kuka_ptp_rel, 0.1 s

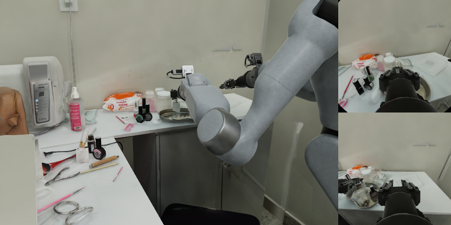R joints -47 71 -19 117 48 -25 78, 526 -115 130, 89 -26 -37, -28 -96 0, 34. L joints 40 -58 4 -97 -39 28 -5, 643 62 92, 80 -47 -37, -50 -87 0, 13. Camera -255 902 438, 71 -63 -32, -66 -75 0

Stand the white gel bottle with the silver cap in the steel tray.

R: GRIP(35.2)
L: PTP_REL {A1 0.00, A2 -0.29, A3 0.39, A4 0.62, A5 0.27, A6 -0.60, A7 0.04}
L: GRIP(0.0)
